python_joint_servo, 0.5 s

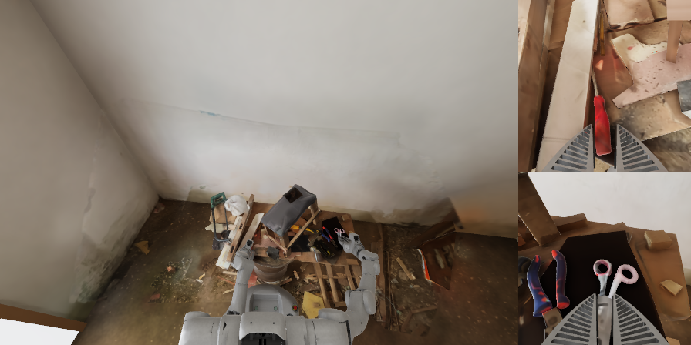R joints -53 -41 -1 -39 17 -12 41, 603 -545 30, 72 16 -68, 16 -98 -6, 19. L joints 74 -15 11 -103 55 66 -38, 517 105 21, 50 -9 -86, -36 -93 -11, 27. Camera -67 -17 1460, 68 4 -73, 1 -100 -4
right.servo_j([-0.919, -0.720, -0.016, -0.680, 0.303, -0.213, 0.721])
right.gripper.move(0.019)
left.servo_j([1.292, -0.261, 0.191, -1.801, 0.951, 1.144, -0.664])
left.gripper.move(0.027)

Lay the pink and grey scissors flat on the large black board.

right.gripper.move(0.040)
left.servo_j([1.299, -0.262, 0.190, -1.807, 0.951, 1.139, -0.659])
left.gripper.move(0.000)
